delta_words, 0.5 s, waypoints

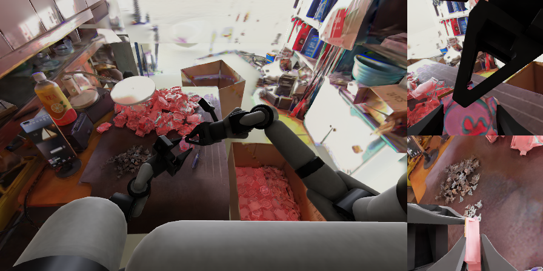R -44 443 407, -86 50 12, 46 63 63, 11. L -59 455 391, 69 3 72, 70 24 -68, 46. Base. Camera 928, 1 72 69, 100 -1 0

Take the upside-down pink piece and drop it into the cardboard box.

R left 2 up 4 ccw 1 close 11 L left 10 up 2 near 2 tipaway 0 open 18 B500500499
